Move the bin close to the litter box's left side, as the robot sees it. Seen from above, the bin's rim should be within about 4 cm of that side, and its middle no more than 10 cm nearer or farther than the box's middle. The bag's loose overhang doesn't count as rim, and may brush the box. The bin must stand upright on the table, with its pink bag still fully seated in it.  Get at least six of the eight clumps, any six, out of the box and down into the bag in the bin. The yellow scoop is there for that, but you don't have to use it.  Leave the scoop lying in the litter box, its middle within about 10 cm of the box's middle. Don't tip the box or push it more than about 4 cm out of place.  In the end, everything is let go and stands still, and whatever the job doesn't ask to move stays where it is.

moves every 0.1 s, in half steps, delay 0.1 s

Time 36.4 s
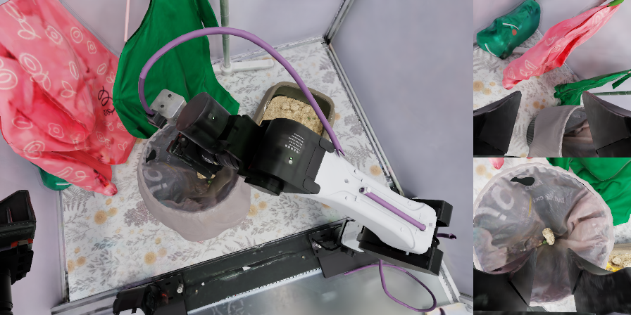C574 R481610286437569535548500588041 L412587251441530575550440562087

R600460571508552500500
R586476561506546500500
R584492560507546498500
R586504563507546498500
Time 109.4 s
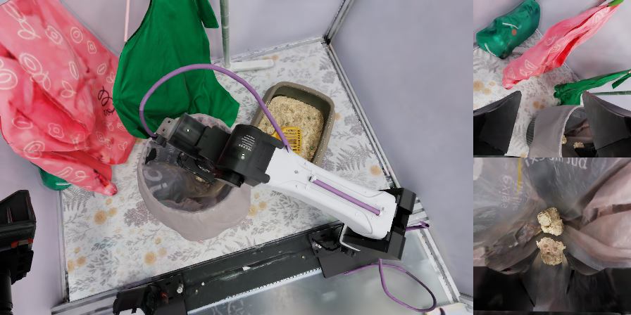C574 R480635281454587519542502591028 L412587252442530576550440562087

R453520511511494514500
R454520514509494511500
R452504515510496515500
R452496515512496516500
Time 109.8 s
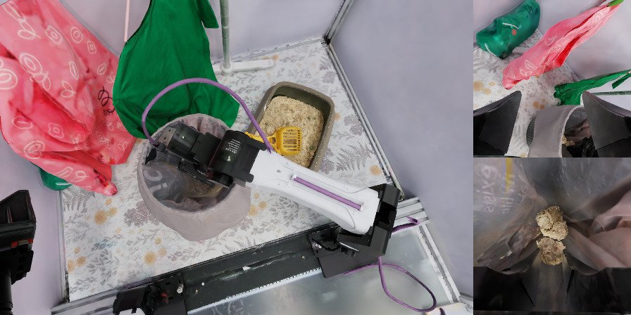C574 R480644280459590516541502591028 L412587252442530576550440562087

R454490514513496518500
R457486512513496518500
R457486512513496518500
R456486514511496518500
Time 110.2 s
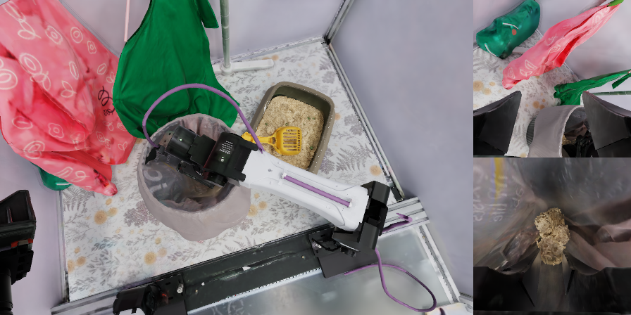C574 R480649280461591515541502591028 L412587252442530576550440562087

R456486516511496518500
R458486515511496518500
R458484515511496518500
R460478515513496518500
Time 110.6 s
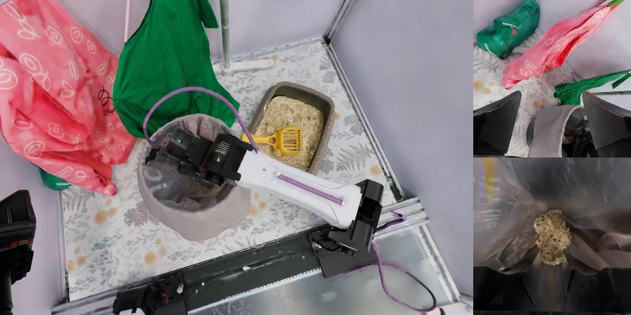C574 R479651280463592514540502591028 L412587252442530576550440562087

R458474515513496518500
R460472515515496521500
R460470515515496521500
R460470515515496521500
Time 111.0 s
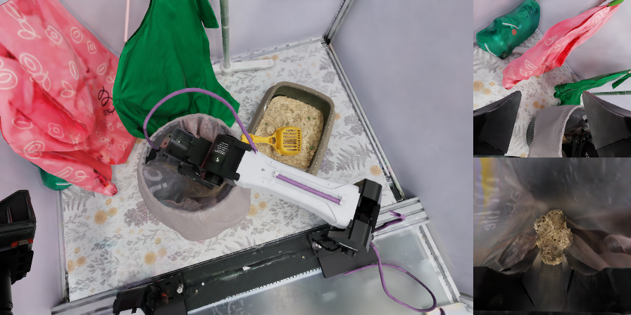C574 R479652279463592513540503592028 L412587252442530576550440562087

R459466517515498521500
R462466516513498518500
R468468516512498516500
R477472514511500514500
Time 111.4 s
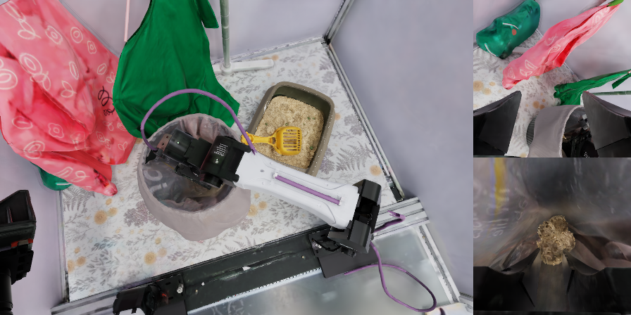C574 R477652280460591514539503592028 L412587252442530576550440562087

R482474511507500510500
R489476509506502508500
R494480505502500507500
R498482501
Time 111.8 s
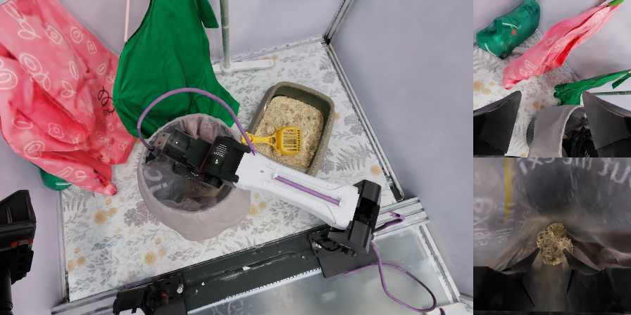C574 R474651281457589517538501592028 L412587252442530576550440562087

R500486500
R501488498
R502488499
R502490499
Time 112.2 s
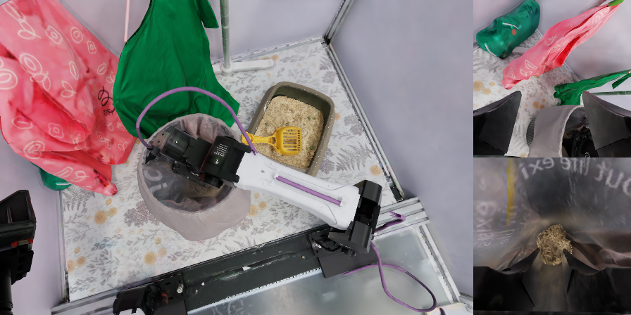C574 R474650282456588518538501592028 L412587252442530576550440562087

R502494499
hold
R502504499
R502506499
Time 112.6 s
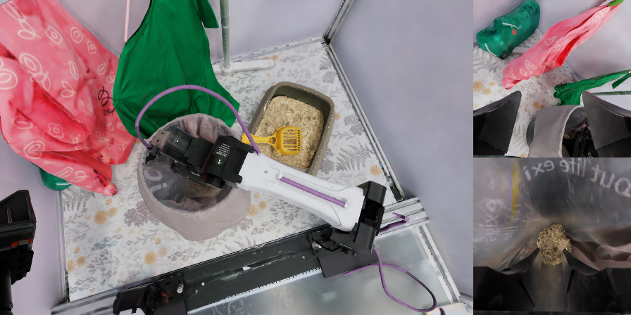C574 R474648282454587518538501592028 L412587252442530576550440562087

R502506499
R502506501
R502506501
R502506499
R501506498
R501506498
R502506499501500498515
R502506499501500498515
R502506499501500498513
R502506501
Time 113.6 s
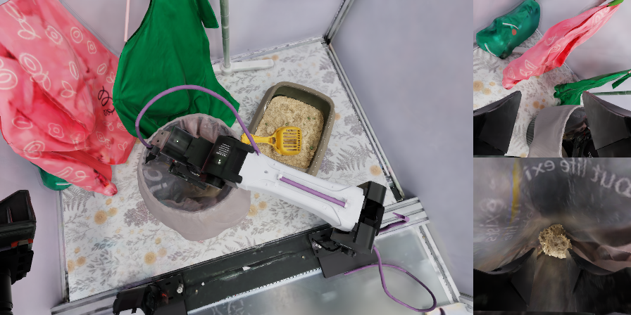C574 R474648281454587518538501592042 L412587252442530576550440562087

R504504501
R502504501
R502504501
R502476501503502505500
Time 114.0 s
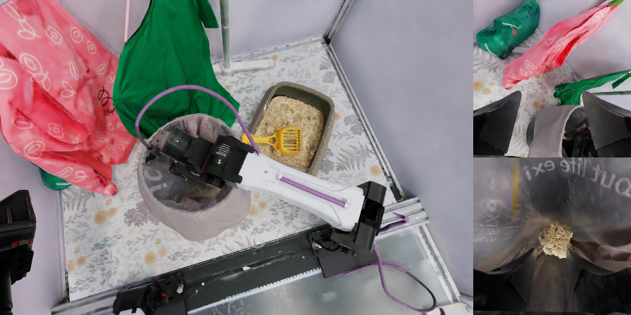C574 R474648281454587518538501592042 L412587252442530576550440562087

R502448501505500512500
R502400501512500524500
R502354501516500538500
R501320502520500545500
R498354506516500538500
R494358507516500538500
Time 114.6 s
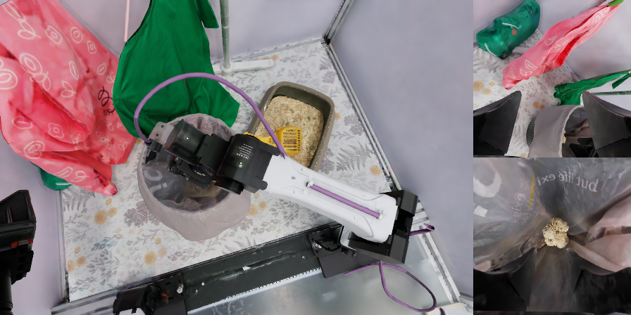C574 R475631281442578523538500593042 L412587252442530576550440562087

R513376514513500533500
R528370525515500534500
R553380539512500531500
R569394543511498526500
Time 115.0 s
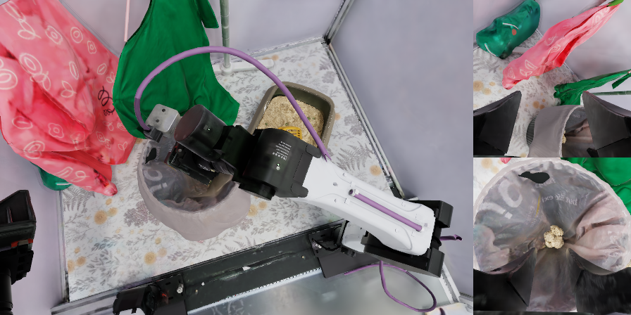C574 R477614283432568528538500592042 L412587252442530576550440562087

R575418543509496519500
R553452526505494510500
R551486523499492502500
R557508525497490495500
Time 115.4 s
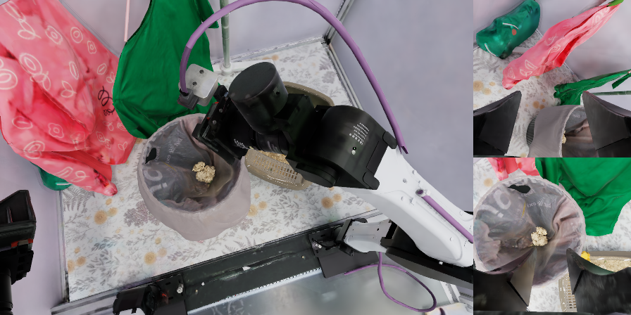C574 R488601290426558533540499592042 L412587252442530576550440562087

R571516533495490494500
R565516527495492494500
R563520520496490493500
R559528517494486492500
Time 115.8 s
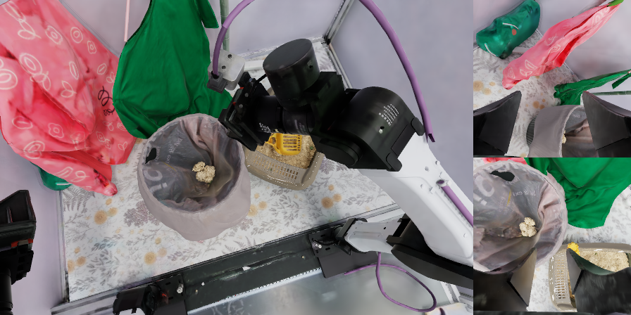C574 R499602296427561532540499592042 L412587252442530576550440562087

R568540524493486488500
R558536521493490490500
R555540518493488488500
R554546514493484488500
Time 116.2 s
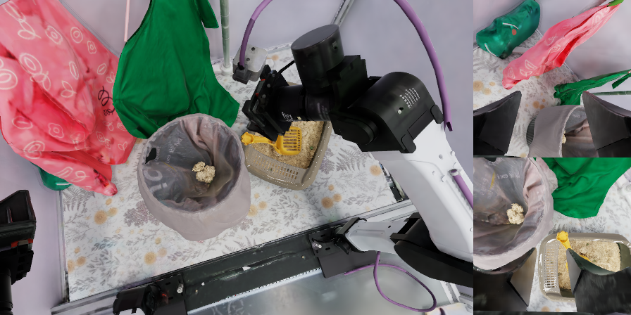C574 R509605302430565530538498593042 L412587252442530576550440562087

R565554519492484485500
R555548518491488489500
R552550515491486487500
R548558514489484486500
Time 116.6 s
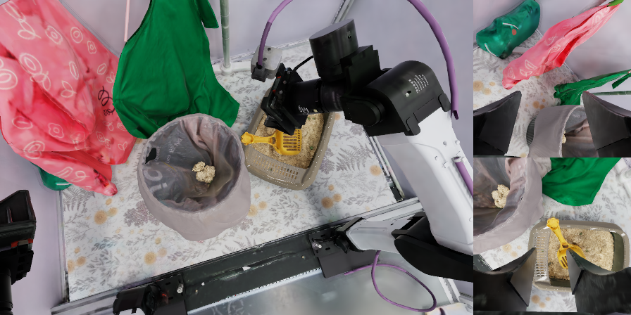C574 R518610306433570527535497594042 L412587252442530576550440562087

R557572519487482482500
R549568518486486483500
R544576519484486483500
R543584517482484482500
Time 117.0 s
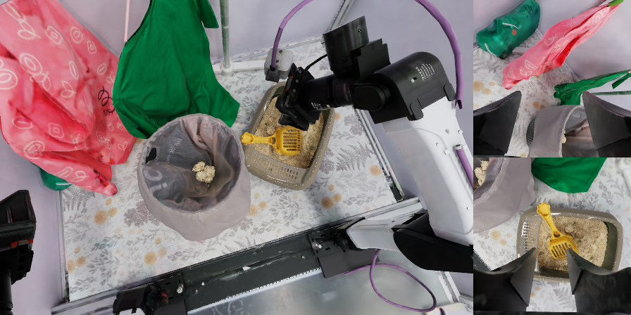C574 R527616310438575523530495595042 L412587252442530576550440562087

R552590522483484480500
R542578519484488483500
R543580517484486483500
R547580516484486483500
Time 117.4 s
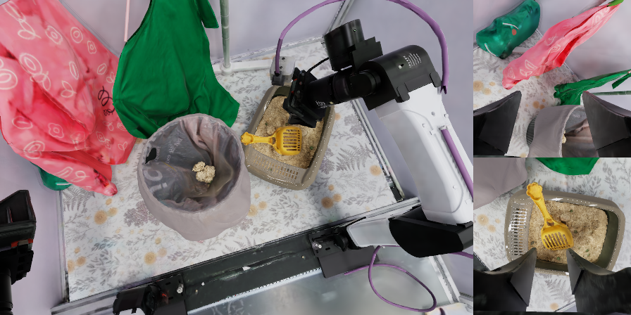C574 R534625313444581518525496597042 L412587252442530576550440562087

R558588521483488478500
R551580517483490480500
R551582517483490480500
R556584516483488478500
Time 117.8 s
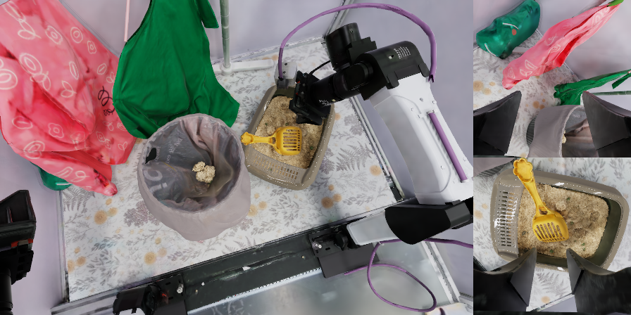C574 R541633318449585513520497598042 L412587252442530576550440562087

R565590519482490476500
R556580514483492478500
R557584512481492478500
R557584511481490478500
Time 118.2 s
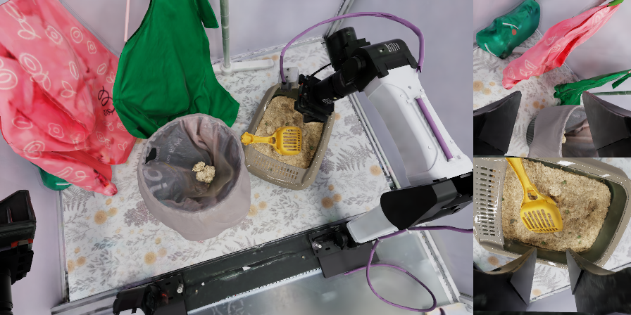C574 R549641322457590509516498599042 L412587252442530576550440562087

R566592515480490475500
R558584509481492480500
R553590503477492481500
R544588500476492483500
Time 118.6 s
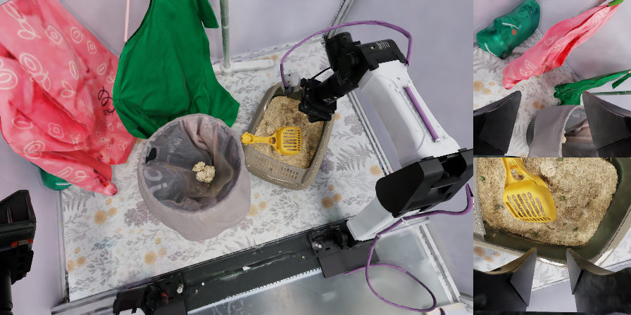C574 R556651326465593504512501599042 L412587252442530576550440562087

R539588501475494484500
R535584500477494485500
R530566496481496488500
R523556494484498491500
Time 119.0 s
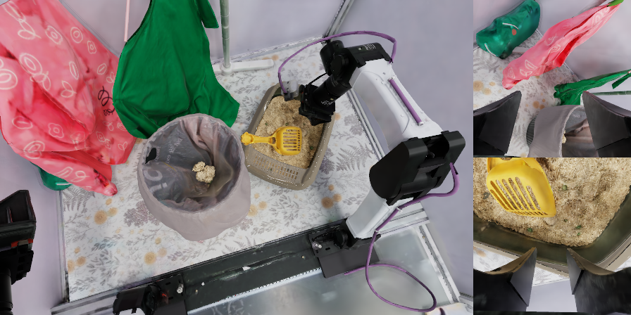C574 R560661327471596495509507599042 L412587252442530576550440562087

R517552492483500495500
R515552492483500495500
R514550489481500494500
R514546489483502495500
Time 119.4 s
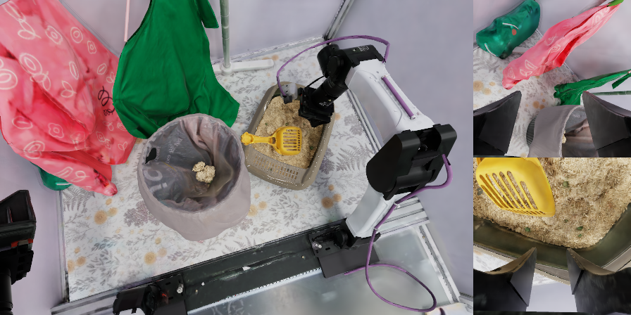C574 R562665328473596492508511599042 L412587252442530576550440562087

R511542491485502496500
R511538491484502497500
R511538491484502497500
R511532491486502498500
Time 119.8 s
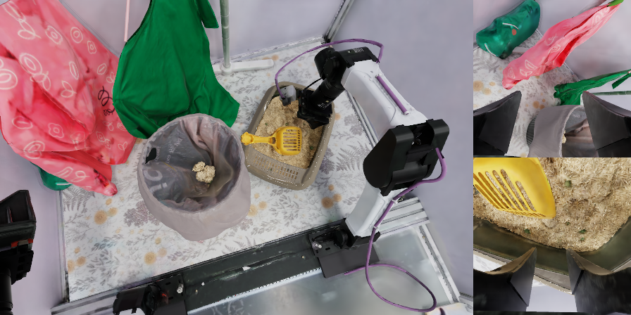C574 R562669328475596488508514599042 L412587252442530576550440562087

R510524495490502499500
R508518494492502498500
R508516494492502498500
R508516494492502498500
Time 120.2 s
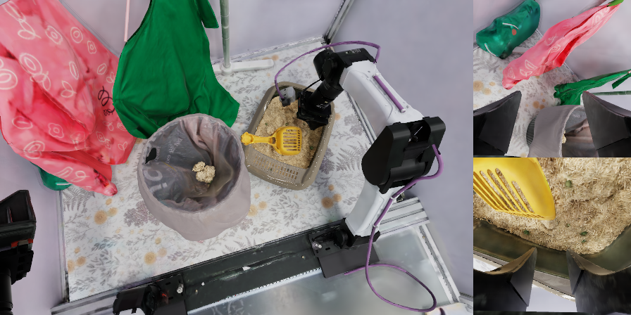C574 R562670328475596487508515598042 L412587252442530576550440562087

R508516494492502500500
R506516493492502500500
R506512493492502500500
R502504494
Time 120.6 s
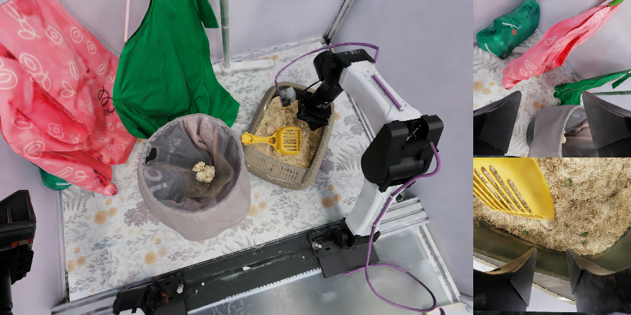C574 R563672328475596485509517598042 L412587252442530576550440562087

R500498494
R499494496
R499494498
R499494498
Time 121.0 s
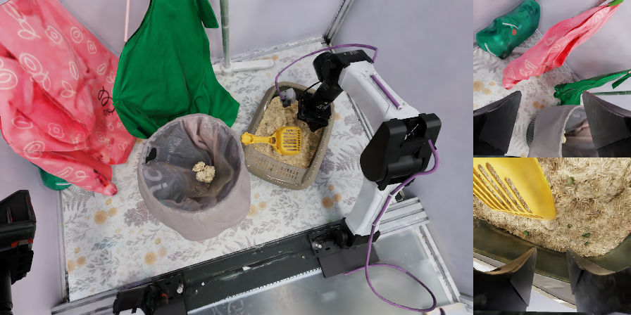C574 R564673327476596484509519598042 L412587252442530576550440562087

R498496499
hold
hold
hold
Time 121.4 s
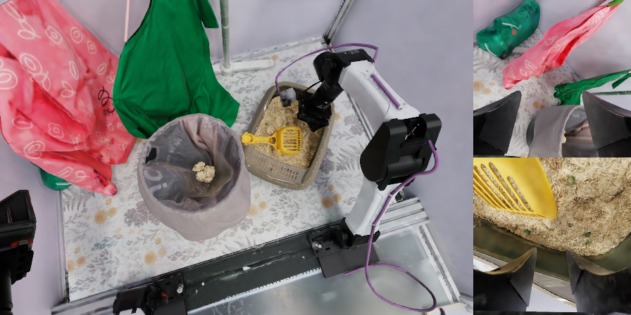C574 R564672327476596483509519598042 L412587252442530576550440562087

hold
R495514496502504501500
R492528493502510501500
R488544490502512501500
R484552489502514501500
R483544495504512501500
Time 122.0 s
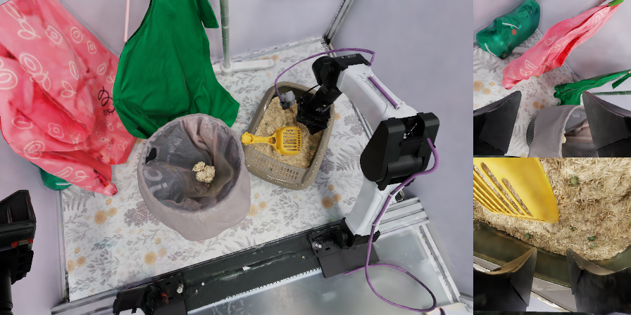C574 R564677325476595482512521597042 L412587252442530576550440562087

R481536501508512502500
R480528503508508502500
R479526500506506502500
R479520500506504502500
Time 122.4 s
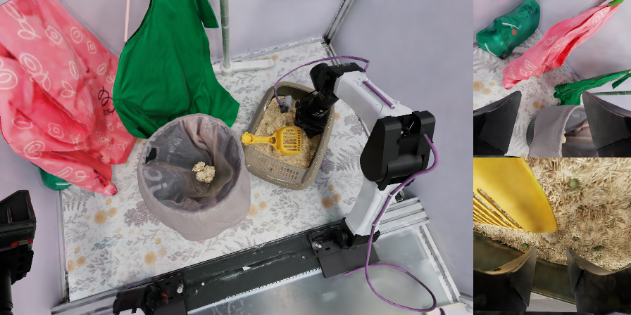C574 R564682325476596484516521596042 L412587252442530576550440562087

R478522498
R481524494
R481526492
R483522495
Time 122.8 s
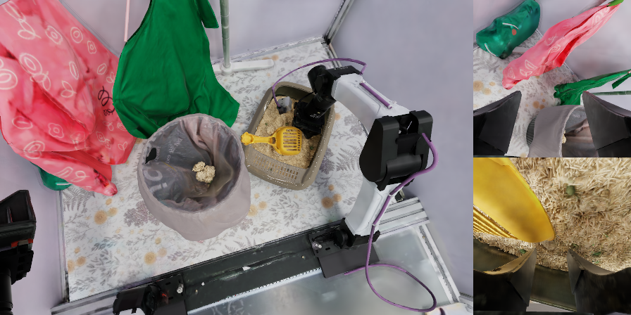C574 R563684325475596485517519597042 L412587252442530576550440562087

R483518493
R485514494
R486512492
R486512492
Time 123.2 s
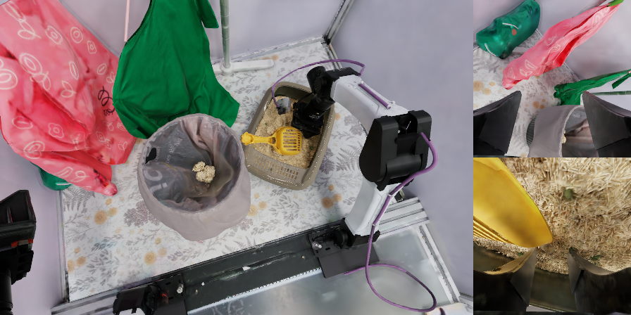C574 R562685326475596486517518597042 L412587252442530576550440562087

R486512492
R488508492
R490506493
R492506493
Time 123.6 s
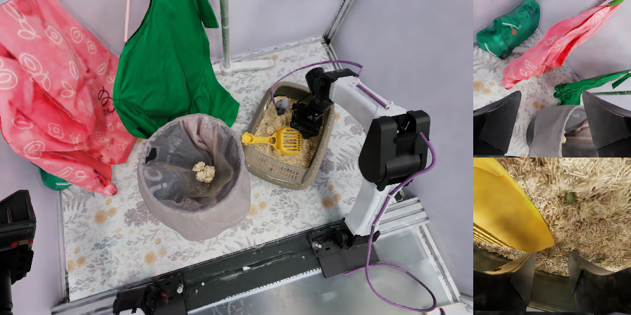C574 R562686325475596487518518597042 L412587252442530576550440562087

R493506494
R495506494
R497506495
R497506495
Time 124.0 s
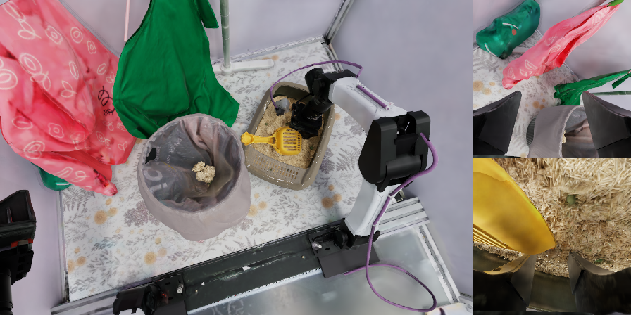C574 R561686325475596487518518597042 L412587252442530576550440562087

R497506495
R497506495
R497506495
R497506495
R497506495
R497506495
R497506495
R497506495498498501494
R497506495498498501494
R498506493498498501488
R498504493496498501488
R498504491496498501488
